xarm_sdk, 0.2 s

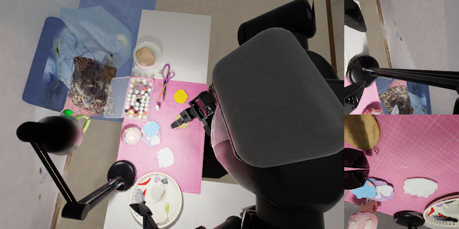R 231 -35 42, 55 39 -74, 61 42 67, 0. L 380 331 238, 78 -23 -58, -28 -96 0, 92. Camera 225 61 882, 2 -19 -98, -100 -8 0
right.set_servo_cartesian([230.8, -34.6, 41.5, 137.9, -0.2, 124.9])
right.set_gripper_position(0)
left.set_servo_cartesian([380.1, 330.7, 237.7, 179.9, -54.8, -16.3])
left.set_gripper_position(850)

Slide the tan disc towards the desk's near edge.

right.set_servo_cartesian([232.0, -34.7, 37.6, 137.7, -0.2, 124.8])
right.set_gripper_position(1)
